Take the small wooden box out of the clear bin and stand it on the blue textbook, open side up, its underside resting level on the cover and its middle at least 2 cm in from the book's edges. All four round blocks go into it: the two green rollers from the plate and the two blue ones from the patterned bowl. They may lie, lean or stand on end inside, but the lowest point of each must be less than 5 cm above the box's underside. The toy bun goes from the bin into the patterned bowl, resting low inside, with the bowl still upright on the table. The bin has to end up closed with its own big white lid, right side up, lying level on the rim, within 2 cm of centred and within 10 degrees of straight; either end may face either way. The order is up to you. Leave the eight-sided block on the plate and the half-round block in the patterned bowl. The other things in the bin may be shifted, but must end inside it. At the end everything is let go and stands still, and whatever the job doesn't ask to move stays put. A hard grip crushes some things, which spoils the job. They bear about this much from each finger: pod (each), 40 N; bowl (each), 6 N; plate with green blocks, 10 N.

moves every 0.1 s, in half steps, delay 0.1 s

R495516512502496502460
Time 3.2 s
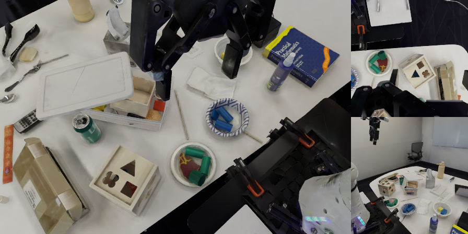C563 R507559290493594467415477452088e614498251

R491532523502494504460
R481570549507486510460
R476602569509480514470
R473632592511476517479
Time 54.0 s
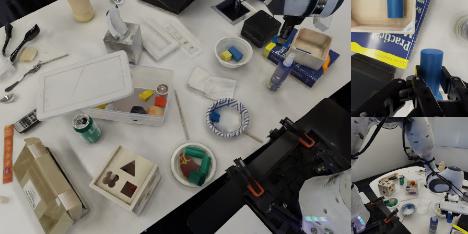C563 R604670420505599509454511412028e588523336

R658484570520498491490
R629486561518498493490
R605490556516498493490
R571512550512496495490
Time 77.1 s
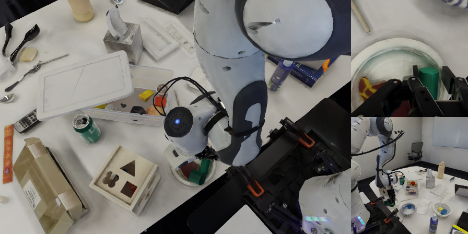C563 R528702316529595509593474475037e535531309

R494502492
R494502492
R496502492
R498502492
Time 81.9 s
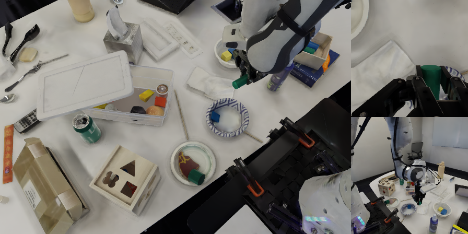C563 R564669381512599500546495412028e582511323

R579512672499564516490
R593514663499566518490
R616516638499564518490
R633516617499564520490
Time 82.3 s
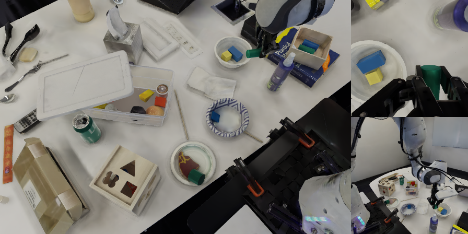C563 R581667406505600500513500401028e593516330

R649518584499560520490
R655516560499556520490
R656516536499552518490
R654512524499548518490
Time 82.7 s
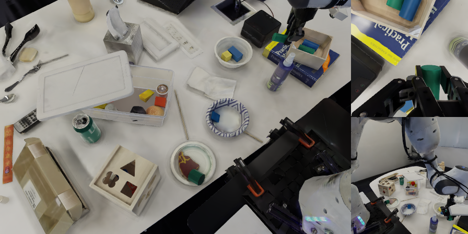C563 R608667417498600502480502402028e605520333

R633512517499542516490
R615512516501536516490
R583522516501528514490
R559532515501522514490
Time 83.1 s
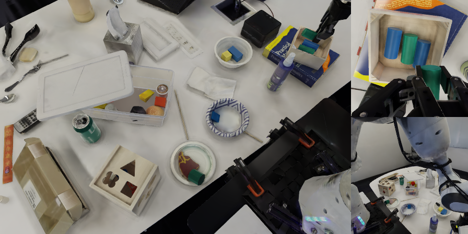C563 R632666417494600505459502409028e615522332

R527558515499512512490
R505582514499506510490
R491592515498502508490
R485594517500500506490
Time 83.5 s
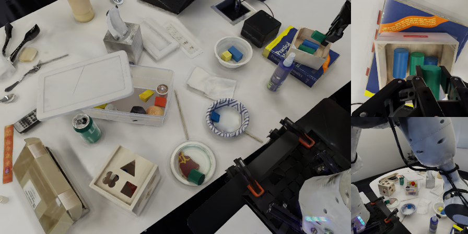C563 R637673417491600504454500411028e619527334

R487582519
R489570519
R491550517
R491532517
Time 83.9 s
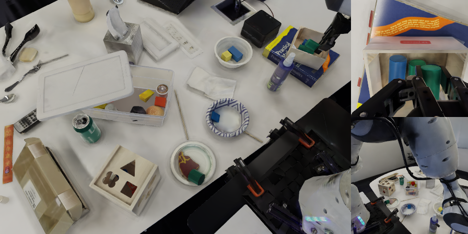C563 R636682417491599504453499412028e621532338

R491522517502498504514
R491516515502498504509
R491516513502498504509
R488518509
